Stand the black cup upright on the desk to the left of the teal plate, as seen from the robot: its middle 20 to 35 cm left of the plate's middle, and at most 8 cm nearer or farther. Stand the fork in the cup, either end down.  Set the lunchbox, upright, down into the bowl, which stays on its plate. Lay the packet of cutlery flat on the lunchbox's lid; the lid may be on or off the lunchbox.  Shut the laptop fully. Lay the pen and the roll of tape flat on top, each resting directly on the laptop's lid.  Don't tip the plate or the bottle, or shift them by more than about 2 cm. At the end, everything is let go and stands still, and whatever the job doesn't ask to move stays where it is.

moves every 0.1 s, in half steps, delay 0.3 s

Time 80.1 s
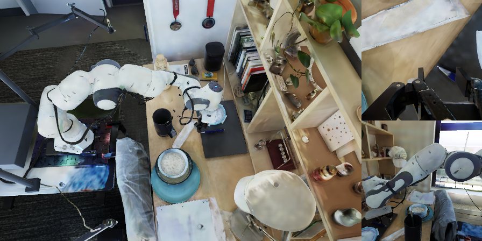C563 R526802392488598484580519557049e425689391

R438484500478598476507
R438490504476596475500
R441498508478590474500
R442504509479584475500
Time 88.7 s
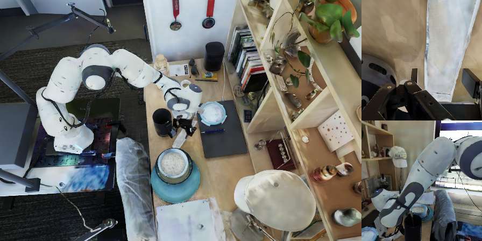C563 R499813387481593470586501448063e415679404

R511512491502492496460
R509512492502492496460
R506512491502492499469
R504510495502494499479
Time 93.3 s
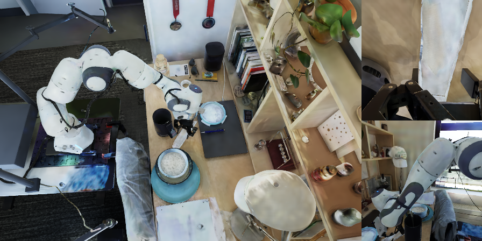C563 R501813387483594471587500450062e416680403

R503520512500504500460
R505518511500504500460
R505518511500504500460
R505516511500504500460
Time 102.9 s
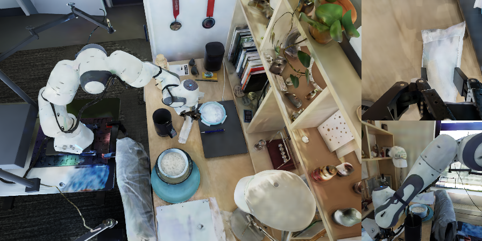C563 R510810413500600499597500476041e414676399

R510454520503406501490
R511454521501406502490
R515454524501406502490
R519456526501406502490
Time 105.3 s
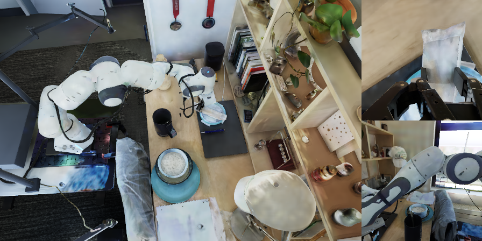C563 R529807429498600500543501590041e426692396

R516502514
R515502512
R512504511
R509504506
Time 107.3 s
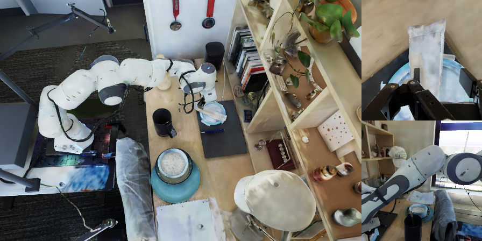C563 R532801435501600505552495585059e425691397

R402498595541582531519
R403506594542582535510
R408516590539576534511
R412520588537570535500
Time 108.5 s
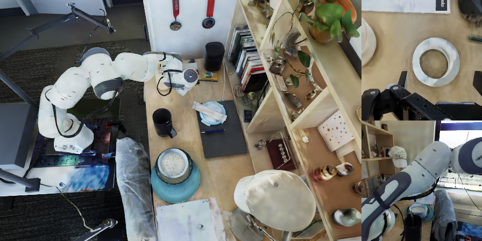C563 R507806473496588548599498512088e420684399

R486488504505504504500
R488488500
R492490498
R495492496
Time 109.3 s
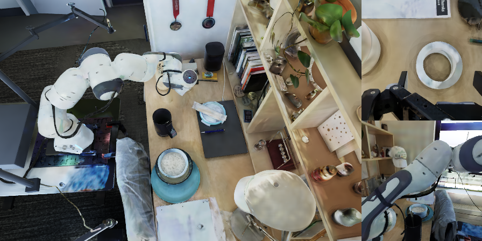C563 R505804473496586550600500508088e420683398

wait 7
R505520508
R507540515
R509550521
R512558526
R517552530
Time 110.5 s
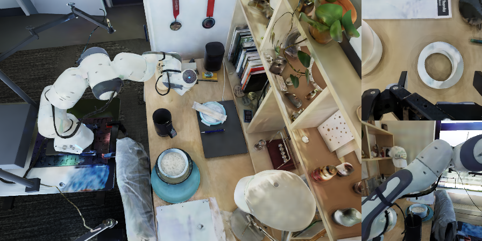C563 R505804473495586550600501509088e420682398

R520544530
R520534527
R520528523
R519524519
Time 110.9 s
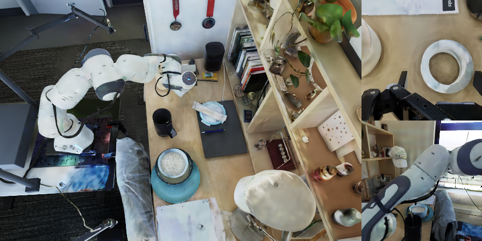C563 R503810475494587550600502508088e421686399

R518522517
R517518515
R516516514
R516514514501500497460
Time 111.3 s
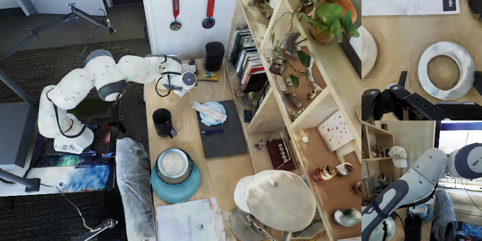C563 R504813476495586550600502508088e423688400

R516512511501500497460
R516512511501500497460
R515512512501500497460
R512514511499500498460
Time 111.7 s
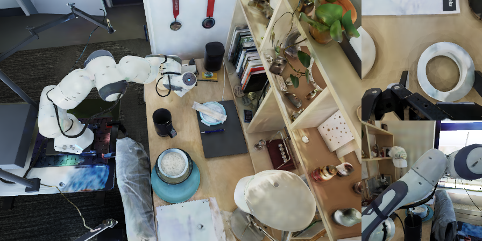C563 R504814477495586550600501508081e423689400

R509514506499500498460
R507512503499500498460
R503512498
R500512496
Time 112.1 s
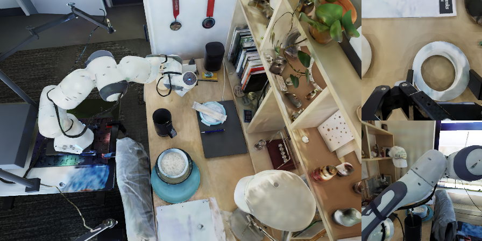C563 R505813478495586551600500508073e423690401

R498512494
R498512494
R498512494
R498512494
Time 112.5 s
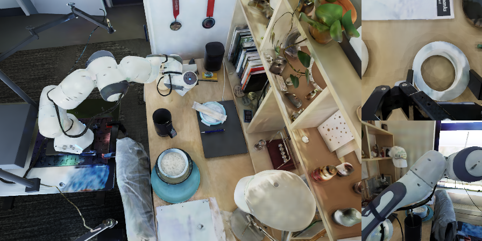C563 R506814479496586551600500508073e423690401

R498512494
R498512494
R498512494
R498512494
R498512494
R498512494
R498512494
R498512494
R498512494
R498512494
R498512494
R503496472
R511480450
R521452410496504500490
R528426374496508500490
R528398348497514502490
R519378338498518504490
R511376333497522507490
R506382332497526507490
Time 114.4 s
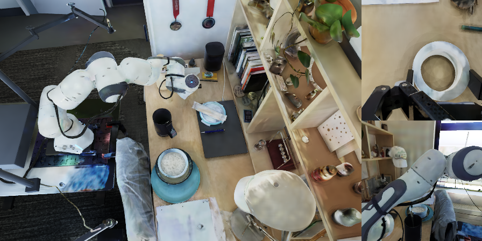C563 R513811469500587549600498503073e423689398

R509404334498532508490
R515426335500534507490
R518450336501536509490
R522466336503536508490
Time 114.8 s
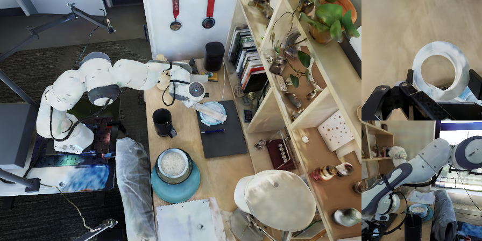C563 R523798445508588547599496490073e420680389

R525476336504538507490
R530478337506538506490
R537482340508536505490
R544486340509534503490
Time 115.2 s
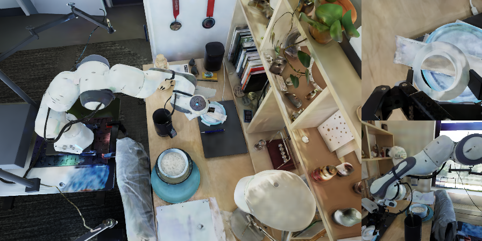C563 R531793419516589544596496472073e418677383

R545502349509530503490
R545516359511526502490
R536532391511520502490
R529542419511516502490
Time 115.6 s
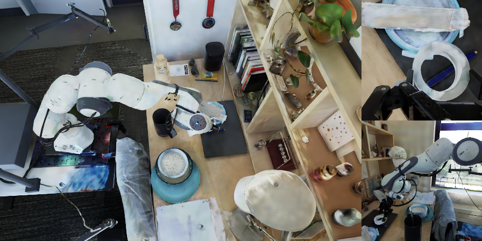C563 R538793392525588540589496454073e419679375

R518544455509510503490
R513540480509504503490
R508528495508502502490
R504518500507500500490
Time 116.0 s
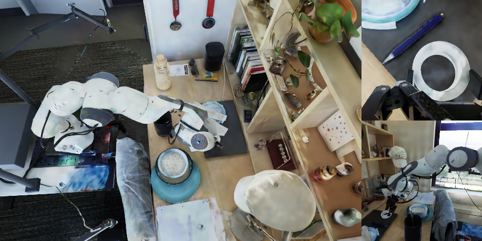C563 R544800374529588538583497444073e423686369

R503506501506500498490
R502500499
R500500500
R499502498
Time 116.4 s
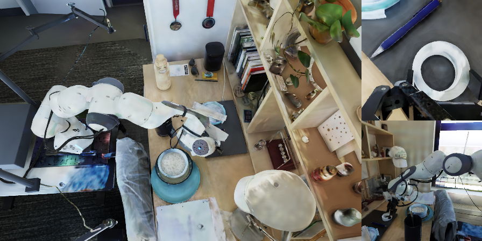C563 R545808372528588539581500442073e426692368

R497502499503498498516
R497502499503498498516
R497502499503498498516
R497500499503498498511
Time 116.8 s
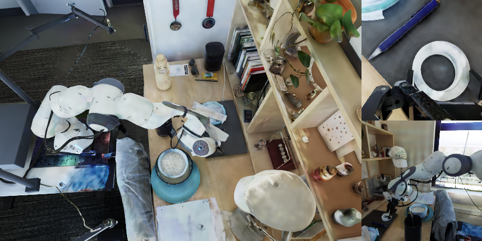C563 R545808372529587539581500441073e426692368

R500492500
R500484500
R500484500
R497488499
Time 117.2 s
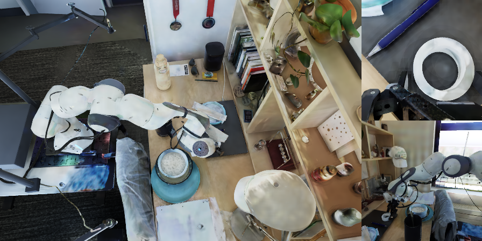C563 R545811372528588539581500442089e427693368

R494490499
R494492502
R492494503
R492496503
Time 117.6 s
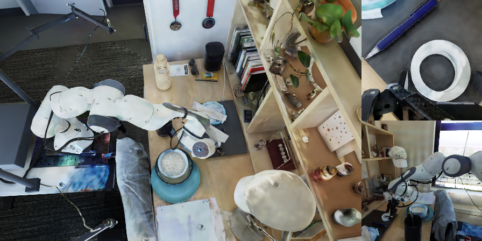C563 R546810372530587540581499442089e427693367

R492498503
R491500501
R489500502
R489500502
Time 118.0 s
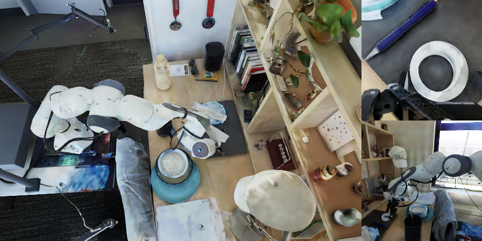C563 R546809372530586541581499442089e427693367

R491500501
R496500500
hold
hold
hold
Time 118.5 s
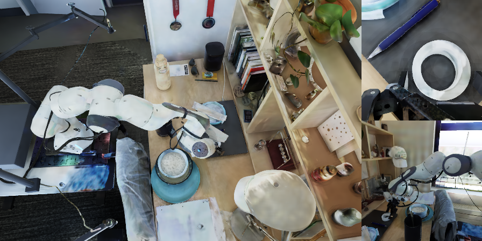C563 R545809372529586541581500442089e426693367

R493480490
R487460480
R474428479
R463404479
R454392492
R447390503
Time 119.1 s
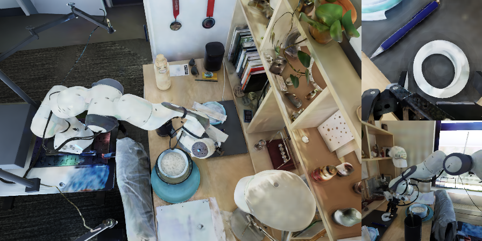C563 R544806371529586541582500442089e425690367

R449410509
R453430512
R466462506
R478486502
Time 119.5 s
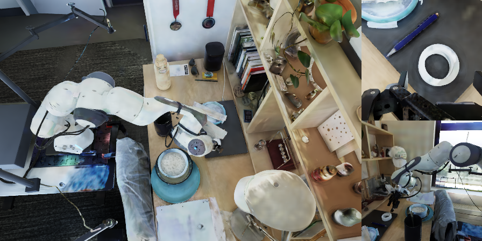C563 R540790370530586542582499443089e419680367

R490500499498504504500
R498506497
R502504496
R505502497
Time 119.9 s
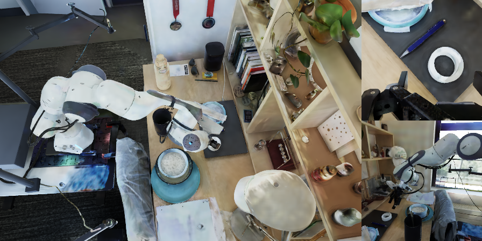C563 R535783372529586542583499444089e413673368

R505502497
R506500498
R506500498
R506500498
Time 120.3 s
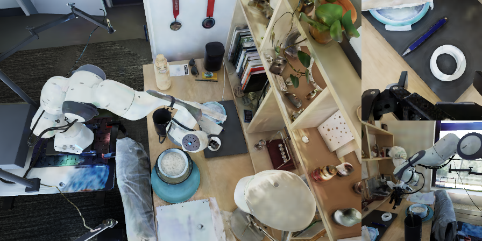C563 R534784372529586542582500443089e413672368

R507500496
R507500496
R507500496
R505500497
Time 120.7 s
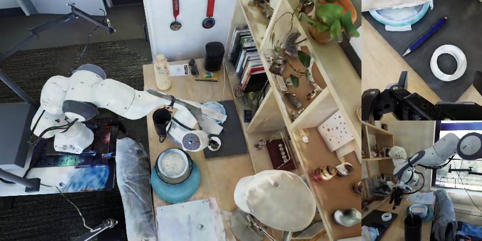C563 R534784372529586542582501442089e413672369

R503502498
R503502498
R504502500
R504502500
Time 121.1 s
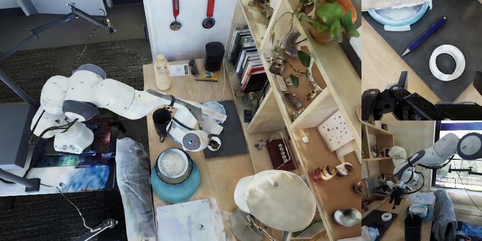C563 R534783372529586541582500442089e413672369

R503504501
R503504501
R503504501
R503504501
R503504501
R501504502
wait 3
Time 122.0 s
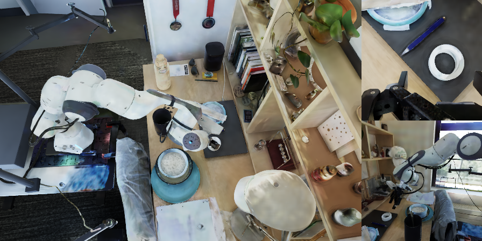C563 R535783371529587541582500442089e413672369

hold
hold
hold
hold
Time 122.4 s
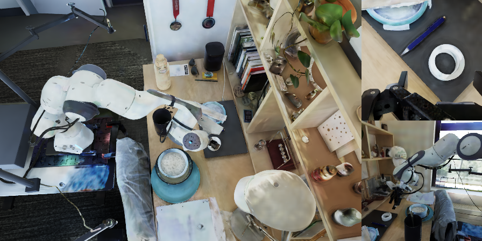C563 R535784371529587541582500442089e413673369

hold
hold
hold
hold
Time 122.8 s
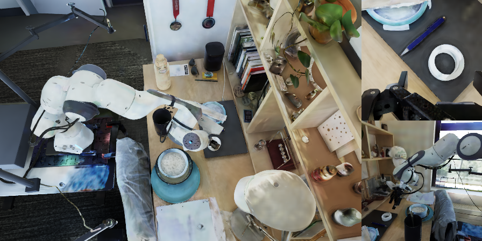C563 R535784371529587541582500442089e413673369

hold
hold
hold
hold
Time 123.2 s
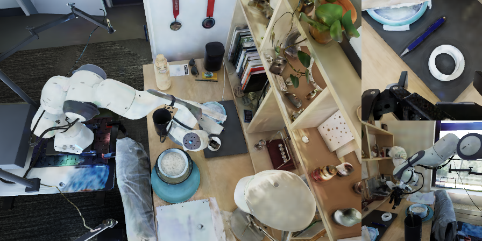C563 R535784372529587541582500442089e413673369

done
